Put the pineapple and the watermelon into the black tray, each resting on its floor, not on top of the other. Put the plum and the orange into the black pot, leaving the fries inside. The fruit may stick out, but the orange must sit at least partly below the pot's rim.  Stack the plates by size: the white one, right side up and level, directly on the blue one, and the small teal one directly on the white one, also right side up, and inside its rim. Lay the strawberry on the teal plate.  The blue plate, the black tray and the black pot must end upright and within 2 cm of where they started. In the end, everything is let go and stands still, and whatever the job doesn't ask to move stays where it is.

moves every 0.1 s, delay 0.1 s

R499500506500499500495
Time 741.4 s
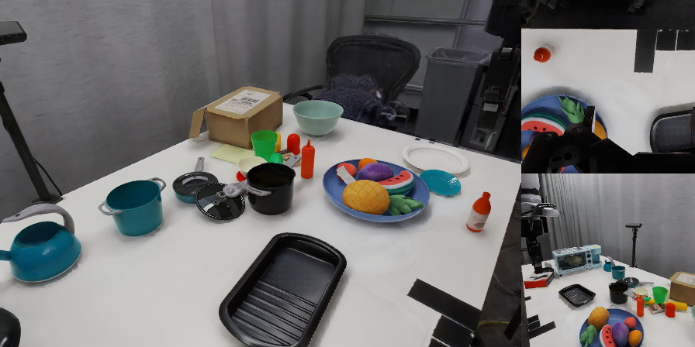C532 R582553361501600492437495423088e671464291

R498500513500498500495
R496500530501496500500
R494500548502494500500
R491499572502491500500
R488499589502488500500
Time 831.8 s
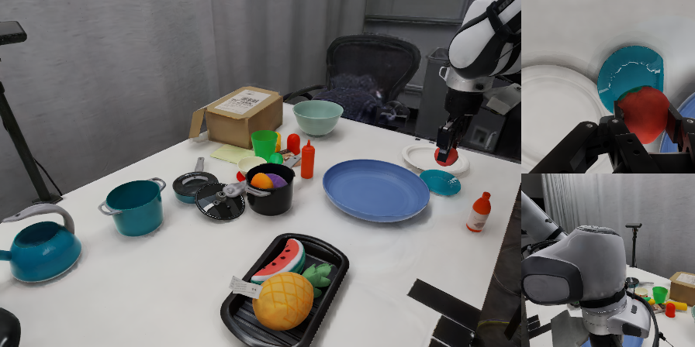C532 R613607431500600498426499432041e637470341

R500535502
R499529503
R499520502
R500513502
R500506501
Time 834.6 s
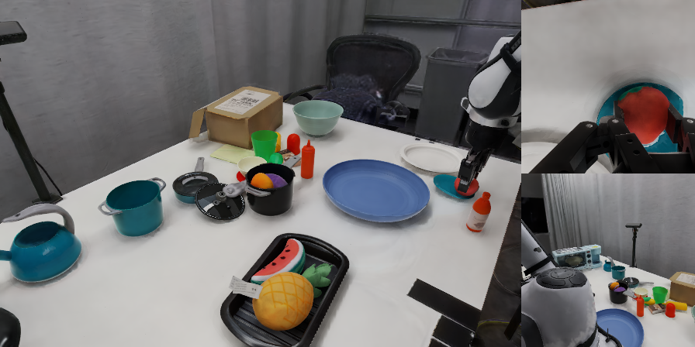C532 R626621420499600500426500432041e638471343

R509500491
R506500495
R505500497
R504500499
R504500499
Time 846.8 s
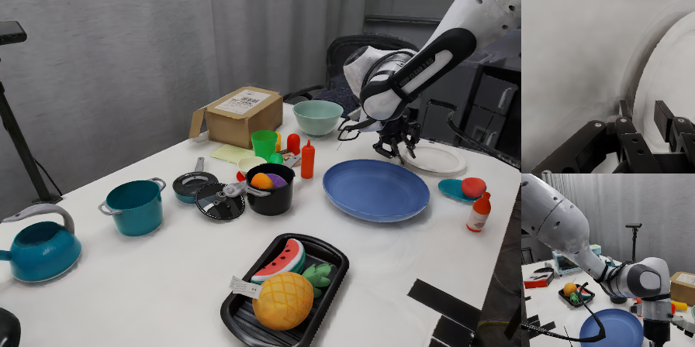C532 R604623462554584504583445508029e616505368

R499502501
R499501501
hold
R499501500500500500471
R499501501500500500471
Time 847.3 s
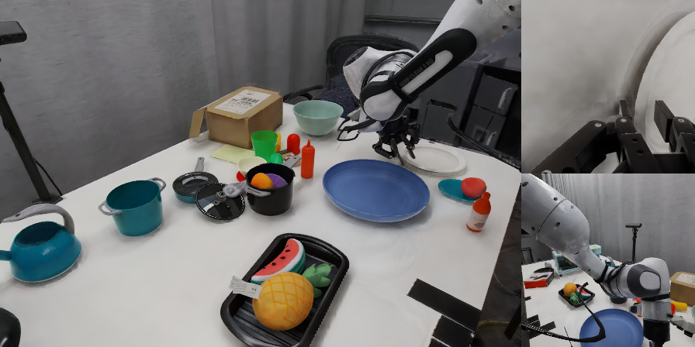C532 R604623462554584504583445507028e616505368

R499501501500500500474
R500500501500500500484
R500500501500500500487
R500500501500500500487
R500500501500500500487
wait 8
R500495499
R501490497
R501475497
R501460497
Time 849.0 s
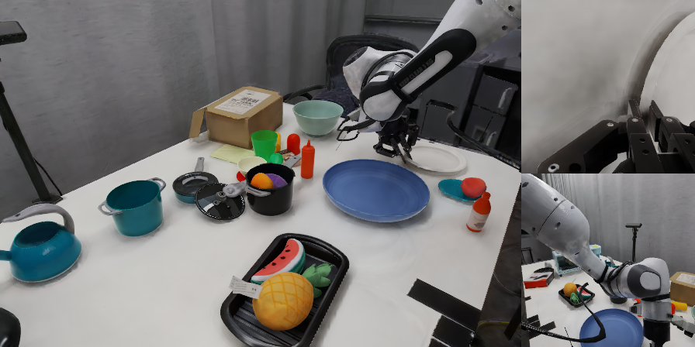C532 R603623462554584505584446507013e616504368

R497447493
R494439489499499499490
R482448476498496499490
R472460464498494499490
R458476446497492498490
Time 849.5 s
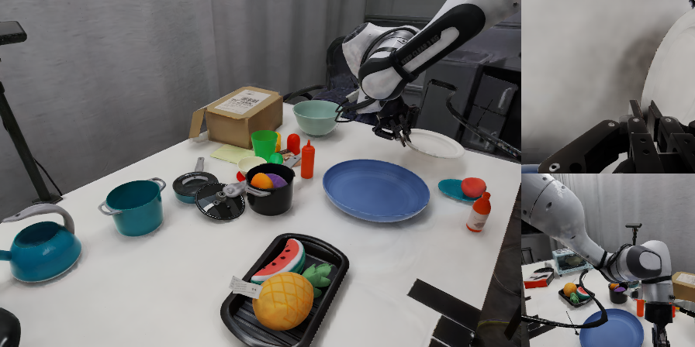C532 R598608462553585507584447507011e616498364

R449486432497491497490
R443490423498490496490
R441490420499490496490
R443488421500490496490
R446487424501491496490
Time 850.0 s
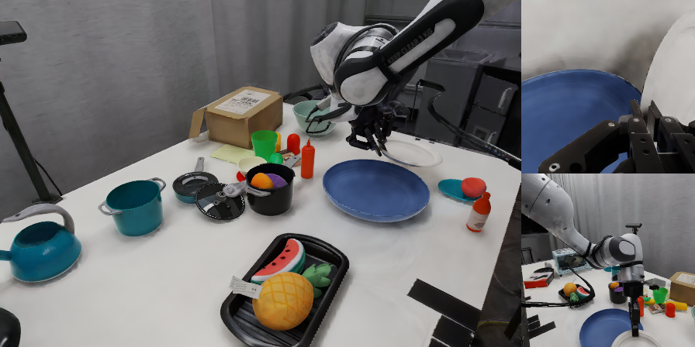C532 R572607440552585512583447519011e610494355

R454487433501492496490
R461488440501493496490
R473489453501494497490
R481490462501495497490
R491498476501497497490
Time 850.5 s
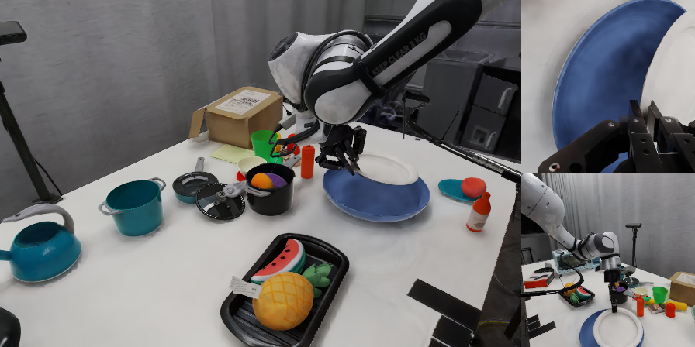C532 R552607420550584518580446528011e604492348

R498506485501499497490
R504515491501500497490
R507522494501500497490
R506524496
R504522497
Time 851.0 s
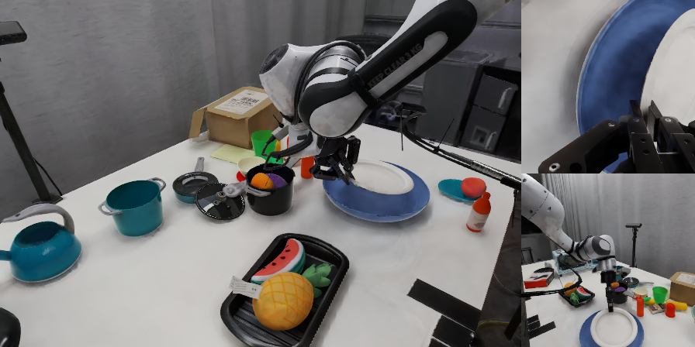C532 R550612416552584518579445529011e602494348

R503517497
R502512498
R502507498
R503503498
R503502497
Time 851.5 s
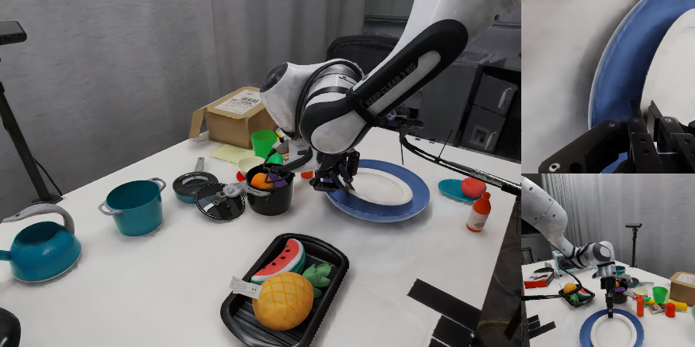C532 R551618416552583518578445529011e601497349

R504502496
R504502496
R504502496
R504502496
R504502496
R504502496
R504502496
R504501496
R504500497
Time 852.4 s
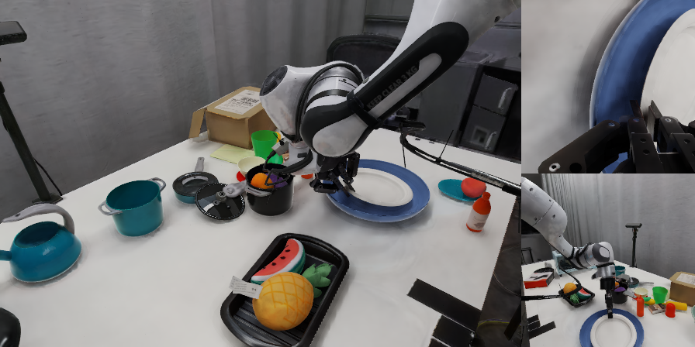C532 R551618416553583520578444528011e600497348

R503500497
R503500497
R503500497
R504499497499501500515
R504499497499501500515
R503499497499501500514
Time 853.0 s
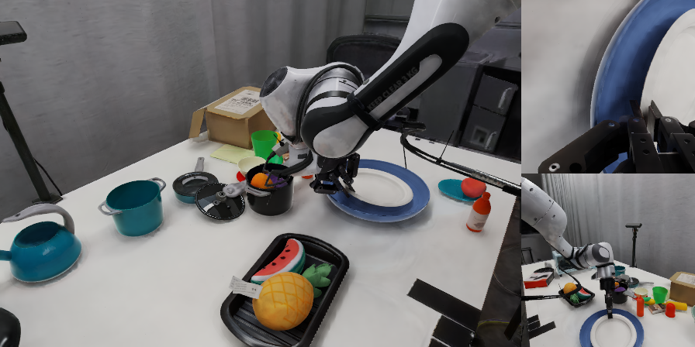C532 R551619415553583520578444528016e600497348

R502497498499501500505
R500495500
R500494500
R499494500
R499495499
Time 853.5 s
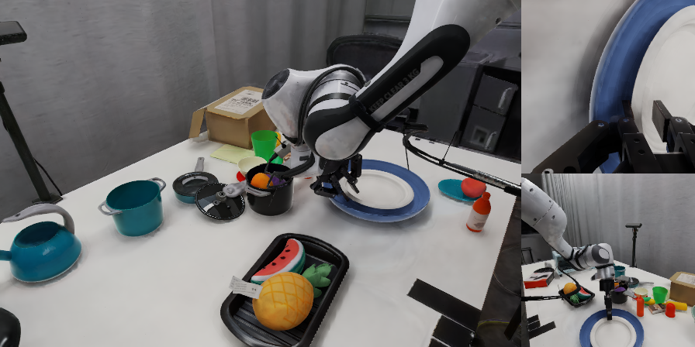C532 R552619415553583519578444528026e600497348

R500497499
hold
hold
hold
hold
hold
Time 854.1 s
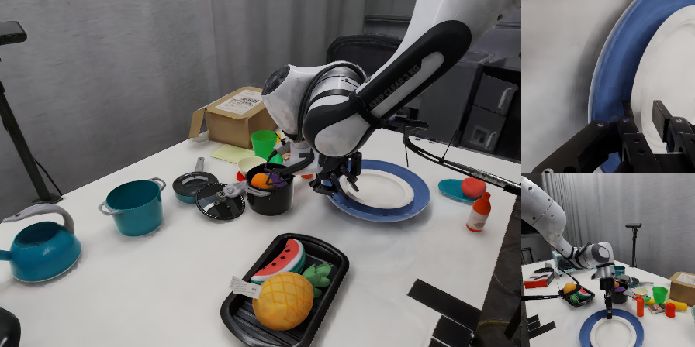C532 R552618415552583519578444528026e601496348

hold
hold
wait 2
R497495498
R496490496
R490476494
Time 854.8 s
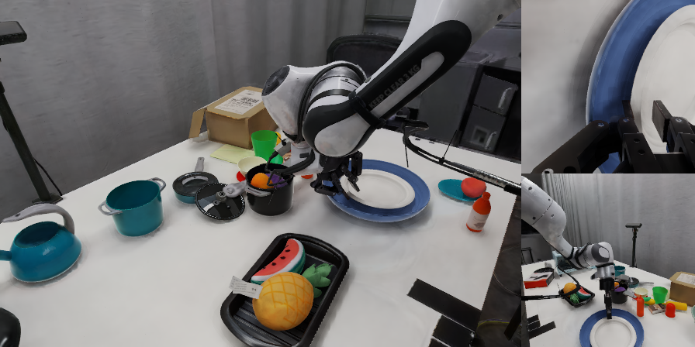C532 R552618414553583519578444528026e601495347

R483462493
R487456497500504502500
R493455501500509503500
R508468506500518505500
R519481510499526506500
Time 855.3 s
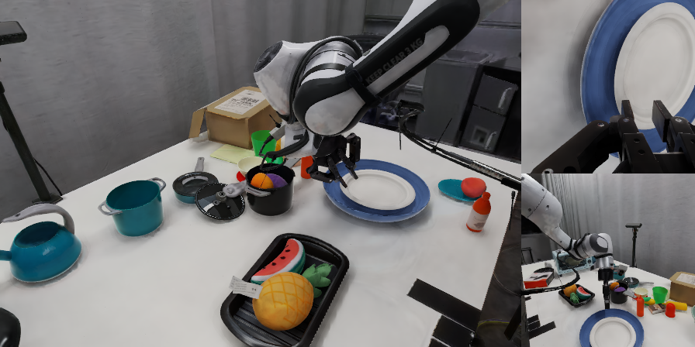C532 R549605412553584515580445524026e603492346

R531493513500537508500
R538499516501546510500
R542500516503551511500
R544499515504553511500
R544499513506554510500
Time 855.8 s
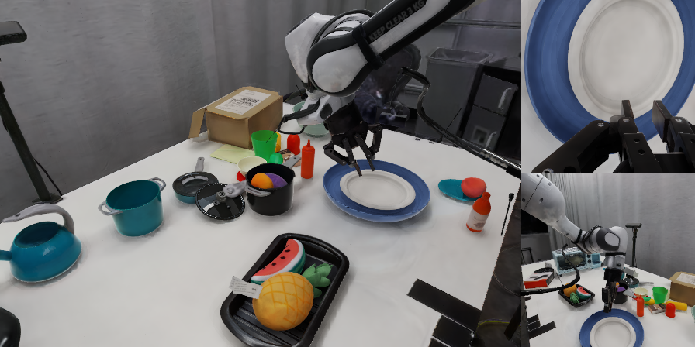C532 R561603416546588490587453486026e609489350

R543499511508554510500
R543499510510554509500
R544499508512554508500
R545499508513554506500
R546499507513555505500
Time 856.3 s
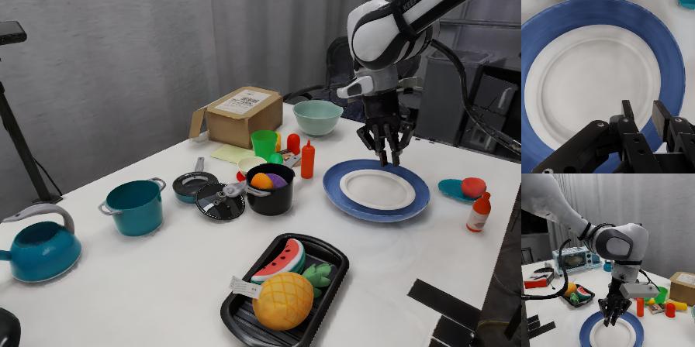C532 R577604422522594473564466431026e621483352

R546498506513555504500
R546498507514555503500
R547498507514555501500
R547498507514555500500
R546498507514554498500
